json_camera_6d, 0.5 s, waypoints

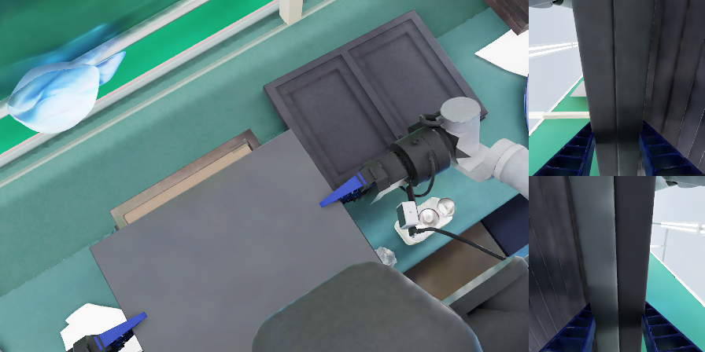R 105 54 919, -85 52 -13, -2 -27 -96, 47. L -198 236 872, 84 -52 13, 1 27 96, 47. Camera 1124, 0 -28 -96
{"right": {"position": [0.105, 0.054, 0.919], "rotation": [0.534, 0.812, -0.237, -0.015, -0.271, -0.963], "gripper": 0.047}, "left": {"position": [-0.198, 0.236, 0.872], "rotation": [0.536, 0.812, -0.233, 0.011, 0.268, 0.963], "gripper": 0.047}}

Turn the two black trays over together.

{"right": {"position": [0.102, 0.041, 0.887], "rotation": [0.529, 0.841, -0.115, 0.054, -0.168, -0.984], "gripper": 0.030}, "left": {"position": [-0.200, 0.224, 0.839], "rotation": [0.529, 0.841, -0.115, -0.051, 0.167, 0.985], "gripper": 0.030}}
